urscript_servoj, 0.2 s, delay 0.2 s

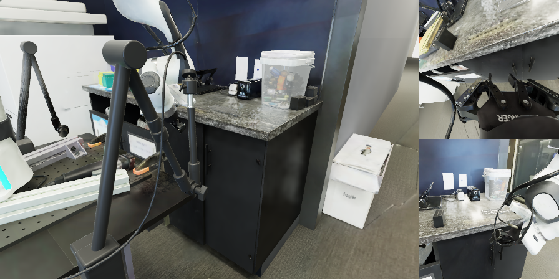R joints -2 43 11 -115 141 155 50, 620 135 341, 62 41 -66, 9 -88 -47, 48. Camera -18 -658 695, 68 63 -38, 68 -73 0
servoj([-0.0330, 0.7419, 0.1837, -2.0056, 2.4610, 2.6970, 0.8762])
rq_move(110)

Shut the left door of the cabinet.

servoj([-0.0347, 0.7504, 0.1869, -2.0006, 2.4590, 2.6895, 0.8784])
